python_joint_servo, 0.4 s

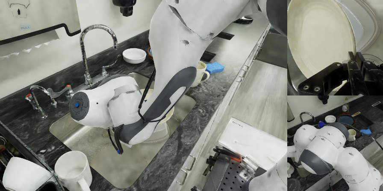R joints 26 29 -5 -120 -46 124 54, 524 56 -18, 4 -66 -75, 0 75 -66, 8. Camera 205 449 542, 44 -63 -64, -80 -60 5
arm.servo_j([0.452, 0.511, -0.093, -2.089, -0.808, 2.167, 0.941])
arm.gripper.move(0.008)

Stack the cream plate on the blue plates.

arm.servo_j([0.454, 0.476, -0.074, -2.084, -0.771, 2.088, 0.896])
arm.gripper.move(0.000)
